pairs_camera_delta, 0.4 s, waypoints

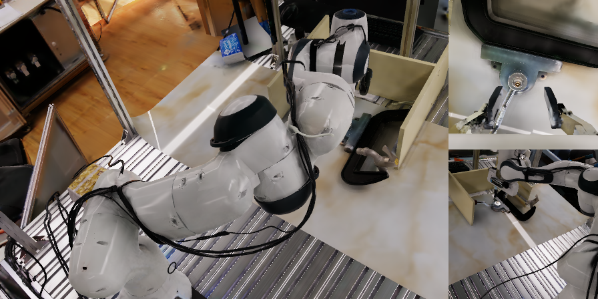R 350 -101 1217, 18 65 73, -35 74 -57, 58. Camera 992, -20 -64 -74

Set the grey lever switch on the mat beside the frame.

position x=+9 y=+18 z=+31 rotation rx=+1.0 ry=+1.4 rz=-0.2 grip=-4
